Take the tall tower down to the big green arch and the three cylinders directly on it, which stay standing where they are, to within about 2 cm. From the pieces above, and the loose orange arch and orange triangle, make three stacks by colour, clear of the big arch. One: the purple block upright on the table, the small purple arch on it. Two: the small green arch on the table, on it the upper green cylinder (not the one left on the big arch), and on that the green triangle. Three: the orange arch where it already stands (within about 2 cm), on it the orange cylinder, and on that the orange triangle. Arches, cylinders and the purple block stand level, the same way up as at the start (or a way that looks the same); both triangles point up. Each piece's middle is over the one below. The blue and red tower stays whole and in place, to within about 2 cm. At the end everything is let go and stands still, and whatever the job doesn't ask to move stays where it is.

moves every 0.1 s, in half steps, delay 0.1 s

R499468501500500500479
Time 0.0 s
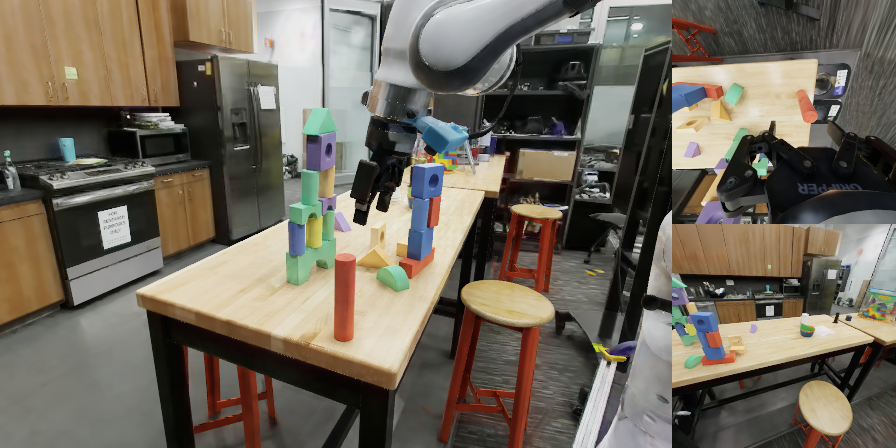C517 R514545401483598509451500413087e625456333

R499436504500500500479
R493408516497486494482
R490388527494472489493
R484392541493460484500
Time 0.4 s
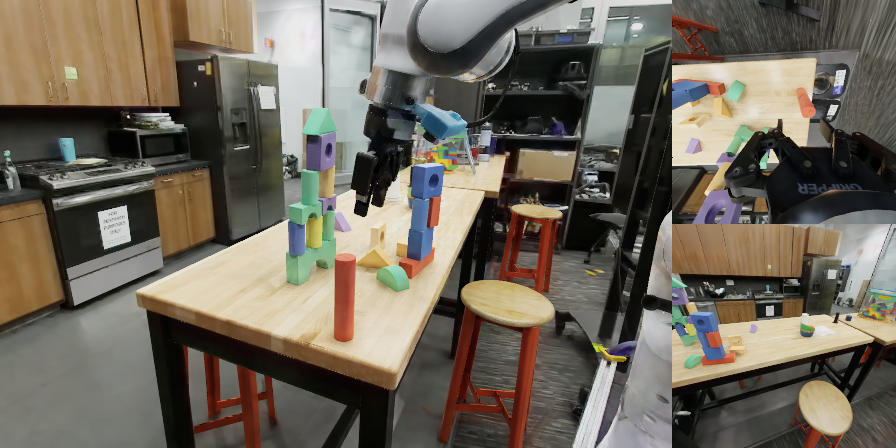C517 R513536402484598508455500411066e624456335

R477406551492452480500
R469428559493450476500
R463442562493448473500
R460450565494448472500
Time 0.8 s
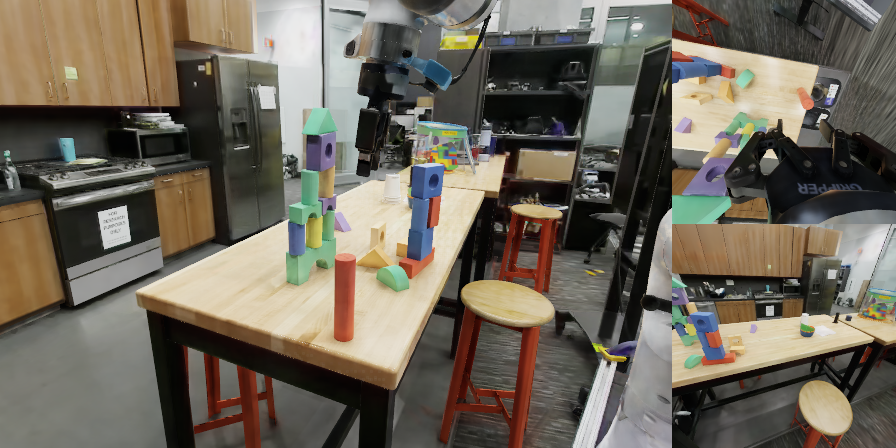C517 R512525408489599503474500403066e619455339

R460450565497446472500
R463452565497446472500
R463452565500446472500
R465452564501448473500
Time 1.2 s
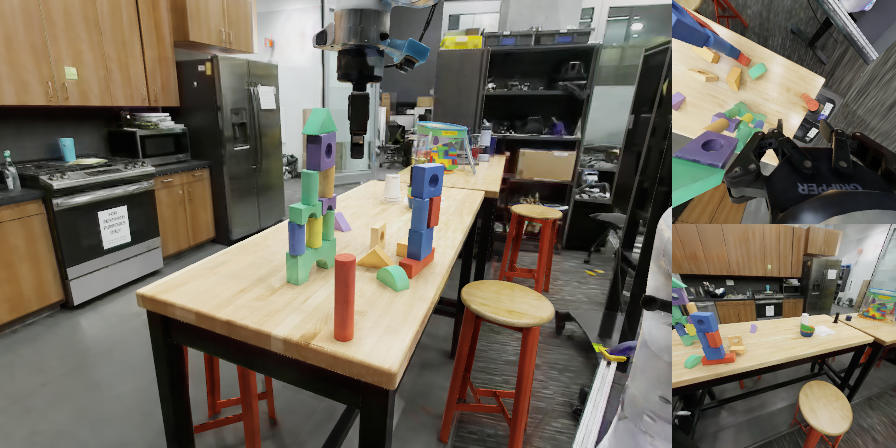C517 R508519416502600500500500400066e607454348

R465452564503448475500
R465454564504448473500
R466454565506448475500
R466454565507448476500
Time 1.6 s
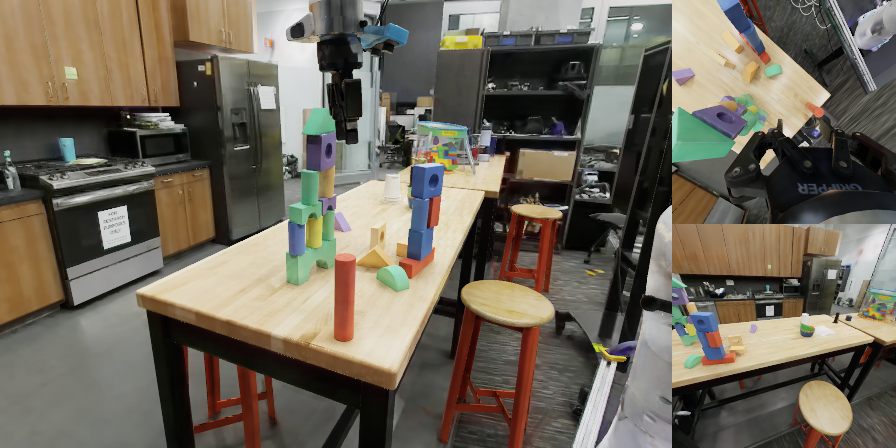C517 R504514424513599504526501404066e595455355

R465454564507448476500
R466454562510448476500
R466454562511448477500
R465452564513448479500
